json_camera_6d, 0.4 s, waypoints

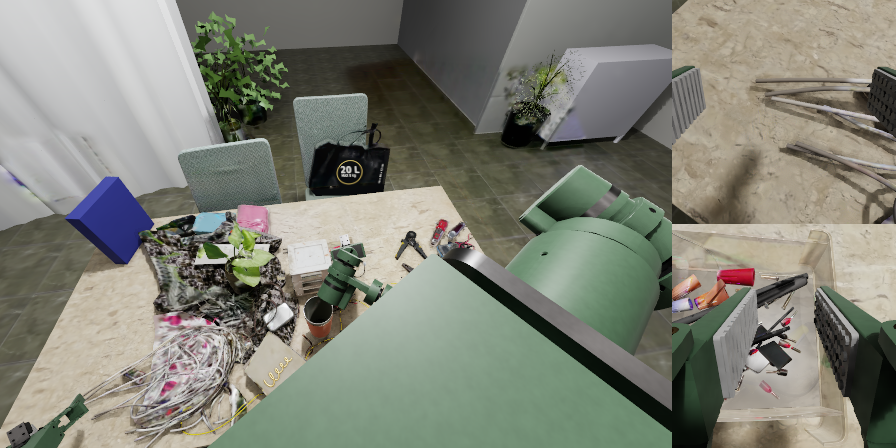R 39 91 953, 3 4 100, 97 -25 -2, 34. L -674 457 657, -47 4 88, 76 -48 43, 85. Base. Head -40 49. Camera 920, 0 -66 -75
{"right": {"position": [0.039, 0.091, 0.953], "rotation": [-0.252, -0.967, 0.048, 0.967, -0.253, -0.016], "gripper": 0.034}, "left": {"position": [-0.674, 0.457, 0.657], "rotation": [-0.443, -0.875, -0.196, 0.764, -0.483, 0.427], "gripper": 0.085}, "base": [0.000, 0.000, 0.000], "head": [-0.696, 0.849]}

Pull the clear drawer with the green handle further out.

{"right": {"position": [0.041, 0.091, 0.954], "rotation": [-0.262, -0.964, 0.043, 0.965, -0.263, -0.024], "gripper": 0.036}, "left": {"position": [-0.674, 0.457, 0.657], "rotation": [-0.443, -0.875, -0.196, 0.764, -0.483, 0.427], "gripper": 0.085}, "base": [0.000, 0.000, 0.000], "head": [-0.696, 0.849]}
